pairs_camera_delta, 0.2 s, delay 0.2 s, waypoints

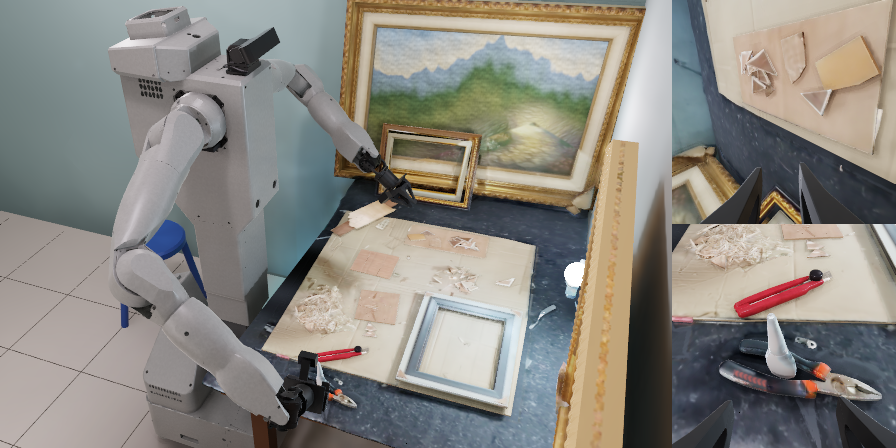R -56 403 1557, 26 -2 97, 95 16 -25, 62. L 268 -75 2216, 71 70 7, -56 50 66, 23. Camera 1301, 0 -83 -56

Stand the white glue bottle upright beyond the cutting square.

R: position x=-5 y=+11 z=+2 rotation rx=-0.1 ry=-0.2 rz=+0.7 grip=+1 | L: position x=+0 y=-1 z=+0 rotation rx=-0.2 ry=-0.3 rz=-0.1 grip=+1
